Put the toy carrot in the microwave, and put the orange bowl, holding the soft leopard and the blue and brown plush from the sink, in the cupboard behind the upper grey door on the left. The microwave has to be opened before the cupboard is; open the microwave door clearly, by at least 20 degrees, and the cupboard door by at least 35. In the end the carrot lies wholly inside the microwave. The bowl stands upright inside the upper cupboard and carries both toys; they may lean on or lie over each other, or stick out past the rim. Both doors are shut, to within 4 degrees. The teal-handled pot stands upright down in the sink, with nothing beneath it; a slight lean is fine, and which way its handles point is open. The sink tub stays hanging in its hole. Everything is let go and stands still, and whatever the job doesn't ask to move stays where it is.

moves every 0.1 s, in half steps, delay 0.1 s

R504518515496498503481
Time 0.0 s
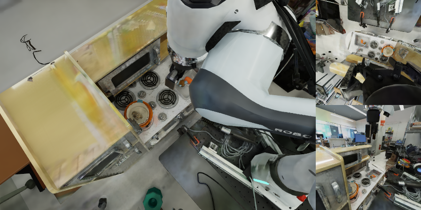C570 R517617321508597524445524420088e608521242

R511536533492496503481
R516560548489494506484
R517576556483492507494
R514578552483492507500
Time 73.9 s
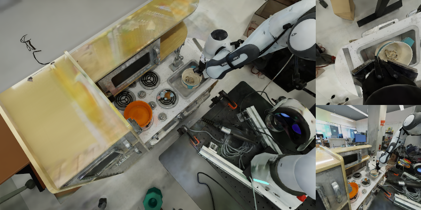C570 R563738384501600498407500464005e604584325

R491546520506498501495
R493542517
R492540515
R492540513
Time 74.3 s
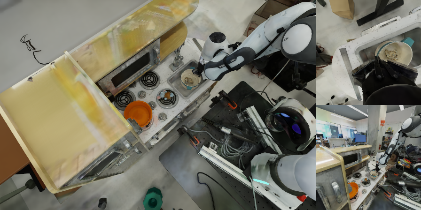C570 R563742384501600498407500464005e603588326

R492540513
R492536511
R494530511
R494524511
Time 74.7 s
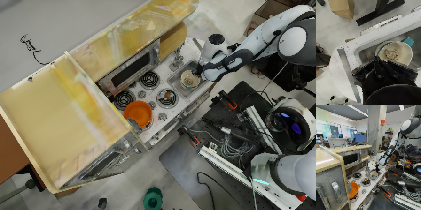C570 R563744384501600498407500464005e603590326

R494520513
R494520511
R494520511504496501519
R495518507504496499519
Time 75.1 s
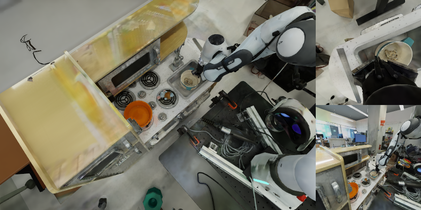C570 R563745385500600500407500463006e602591326

R495514505502498500518
R499508504502498500508
hold
hold
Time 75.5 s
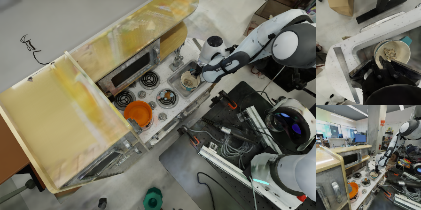C570 R562747386500600501407500462024e601593326

hold
hold
hold
hold
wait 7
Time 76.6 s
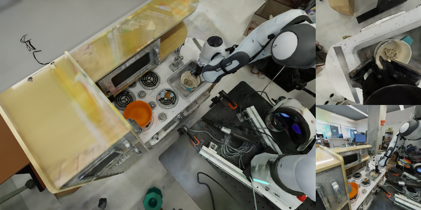C570 R562747386500600501408501462024e601592326

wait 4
R499498496
R499498496
R499498496
R497472496
R497446496
R480416491498488502500
R465398483497476505500
R451400473494462503500
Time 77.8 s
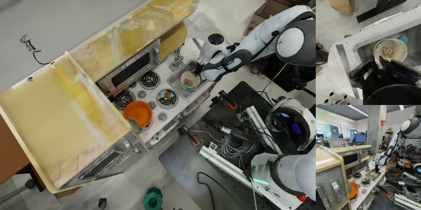C570 R559740387498600502409499458024e602588326

R446410464494454499500
R456434465495458497540
R469458471495466495540
R484476476497474494540
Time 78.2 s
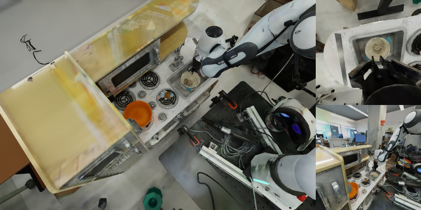C570 R550729383496600501419497441036e603580324

R493486483497478494530
R494488487499482494521
R496490490497486494512
R495488493499486492500
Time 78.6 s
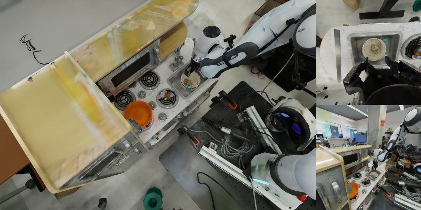C570 R548728381497600500425498434067e602578323

R491486493499484492500
R493488495499486492500
R497488496499490494500
R502490498499494494500
